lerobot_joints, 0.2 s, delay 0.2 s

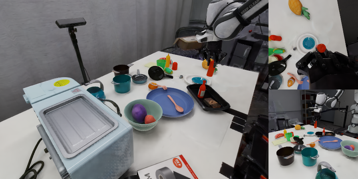R joints -28 12 0 -121 -25 135 -89, 493 -318 160, -8 -30 -95, -98 19 2, 32. Camera 311 572 492, 57 -62 -54, -75 -66 -2
{"j1.pos": -27.8, "j2.pos": 12.1, "j3.pos": 0.4, "j4.pos": -121.5, "j5.pos": -24.6, "j6.pos": 135.5, "j7.pos": -88.7, "grip.pos": 36}

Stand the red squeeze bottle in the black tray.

{"j1.pos": -23.6, "j2.pos": 9.8, "j3.pos": 1.3, "j4.pos": -126.3, "j5.pos": -27.7, "j6.pos": 134.9, "j7.pos": -75.0, "grip.pos": 0}
